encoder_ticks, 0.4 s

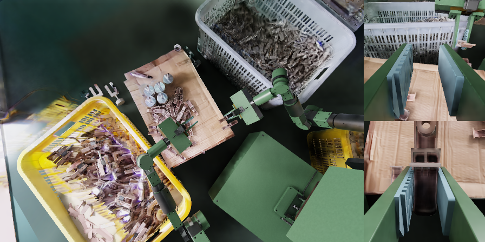R joints 111 -89 -91 -107 35 107 -50, 406 -154 415, 25 52 -81, 92 -39 3, 19. L joints -127 -94 115 -65 -84 82 76, 534 -17 493, -23 -93 -27, -97 24 1, 23. Camera 512 103 1309, 8 -11 -99, -80 -60 0
3314,1041,1011,834,2447,3261,1475,19,606,973,3357,1309,1092,2982,2913,23

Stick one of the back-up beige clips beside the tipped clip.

3398,1055,849,918,2291,3384,1572,0,542,953,3543,1264,1424,2911,2545,22
